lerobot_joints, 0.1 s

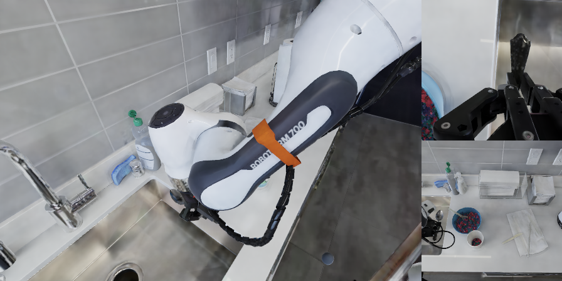R joints 24 26 18 -113 -18 131 30, 445 370 62, -3 -15 -99, -40 91 -13, 13. Camera 156 507 584, 67 -39 -63, -53 -85 -4
{"j1.pos": 23.9, "j2.pos": 26.5, "j3.pos": 18.4, "j4.pos": -113.3, "j5.pos": -18.1, "j6.pos": 131.2, "j7.pos": 29.8, "grip.pos": 15}

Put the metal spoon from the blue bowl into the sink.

{"j1.pos": 24.3, "j2.pos": 32.0, "j3.pos": 18.3, "j4.pos": -111.2, "j5.pos": -17.8, "j6.pos": 138.2, "j7.pos": 31.3, "grip.pos": 0}
